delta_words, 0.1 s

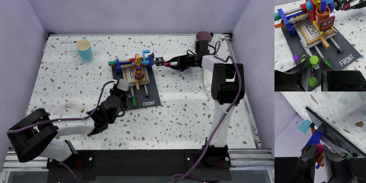R 162 880 651, -71 59 38, 13 64 -76, 17. L -52 835 456, 34 26 91, 94 0 -35, 18. Camera 949, 0 88 48, 100 0 0

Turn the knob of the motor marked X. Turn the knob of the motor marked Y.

R left 4 up 5 away 12 tipnear 2 close 17 L left 12 down 1 near 12 tipleft 1 close 18
